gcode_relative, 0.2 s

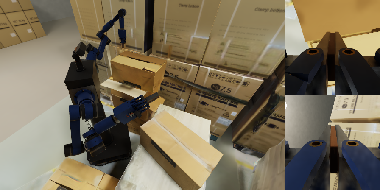R 344 -577 787, 90 6 42, 42 8 -90, 0. L 332 517 586, -5 -7 -100, 61 -79 2, 0. Camera 195 -957 1150, 18 73 -66, 97 -24 0

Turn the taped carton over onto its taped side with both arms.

T1 G91 G1 X14.2 Y-53.5 Z-18.0 A0.2 B1.9 C-4.2 S0.0
